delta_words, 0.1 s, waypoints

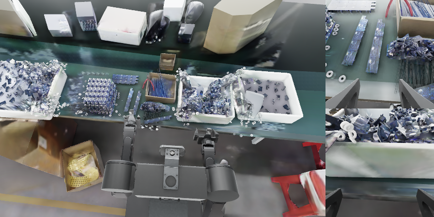R 286 1178 458, 5 37 93, 100 -1 -5, 99. L -172 1197 562, 4 54 84, 100 -1 -5, 51. Camera 1291, 1 89 46, 100 -1 0

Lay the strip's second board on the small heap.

R left 1 down 2 L left 5 down 9 away 77 tipnear 28 cw 6 tipleft 4 close 1
